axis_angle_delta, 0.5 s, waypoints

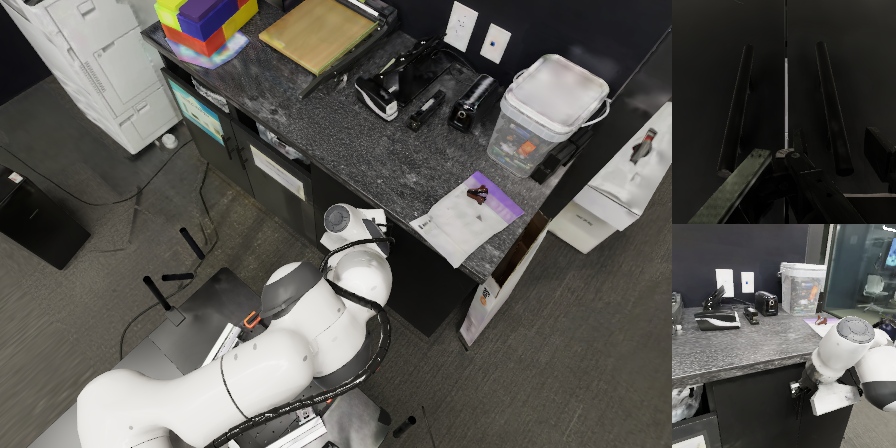R 725 120 -149, 46 1 -89, -2 100 0, 48. Camera 215 -209 1060, 33 31 -89, 68 -73 0

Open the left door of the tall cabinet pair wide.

position: 0.3 0.1 -0.5; rotation: 0.13 0.03 0.99 1.4; gripper: 0.0
